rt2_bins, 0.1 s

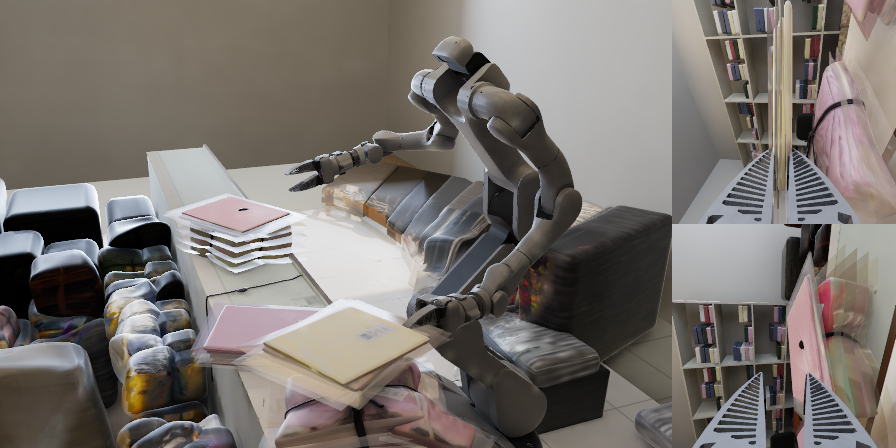R 332 -551 232, 97 17 -19, -19 -3 -98, 53. L 364 455 159, 90 42 11, 10 4 -99, 16. Camera 987 1682 918, -33 -88 -34, -94 35 0

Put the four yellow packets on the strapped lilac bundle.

0 128 128 128 128 128 128 138 124 138 126 127 130 140 255
